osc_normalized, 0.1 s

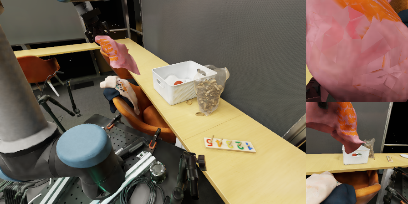R 474 386 371, 24 -20 -95, -86 42 -30, 50. Camera -77 -257 536, 68 40 -61, 49 -87 -3

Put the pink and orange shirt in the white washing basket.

[0.053, -0.052, 0.121, -0.068, -0.069, 0.054, 0.74]
